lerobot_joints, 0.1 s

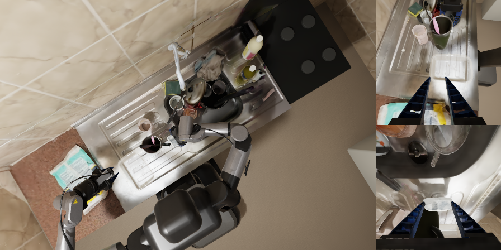R joints -61 -68 62 -111 92 -67 -129, 325 -133 47, -3 30 -95, -100 -8 1, 64. L joints -72 101 -63 -110 -46 -62 -29, 340 221 222, 10 -57 -82, -98 -17 0, 35. Camera 312 -216 1423, 3 -2 -100, -51 -86 0
{"right_j1.pos": -60.8, "right_j2.pos": -68.4, "right_j3.pos": 62.5, "right_j4.pos": -111.3, "right_j5.pos": 92.5, "right_j6.pos": -67.1, "right_j7.pos": -129.0, "right_grip.pos": 63, "left_j1.pos": -72.3, "left_j2.pos": 101.0, "left_j3.pos": -63.3, "left_j4.pos": -110.1, "left_j5.pos": -45.7, "left_j6.pos": -62.3, "left_j7.pos": -29.4, "left_grip.pos": 35}

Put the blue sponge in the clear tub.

{"right_j1.pos": -62.6, "right_j2.pos": -71.4, "right_j3.pos": 60.3, "right_j4.pos": -112.9, "right_j5.pos": 89.0, "right_j6.pos": -69.2, "right_j7.pos": -129.7, "right_grip.pos": 59, "left_j1.pos": -72.3, "left_j2.pos": 101.0, "left_j3.pos": -63.3, "left_j4.pos": -110.1, "left_j5.pos": -45.7, "left_j6.pos": -62.3, "left_j7.pos": -29.4, "left_grip.pos": 35}
